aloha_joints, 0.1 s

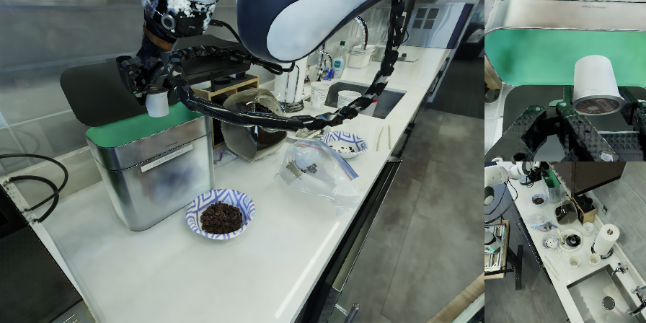R joints 10 16 38 -105 -49 147 57, 547 511 272, 58 23 -78, -36 93 1, 50. Camera 78 559 412, 74 -38 -55, -45 -89 0
[0.176, 0.287, 0.671, -1.836, -0.847, 2.562, 0.992, 0.57]

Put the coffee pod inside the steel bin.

[0.179, 0.316, 0.674, -1.815, -0.834, 2.533, 0.976, 0.12]
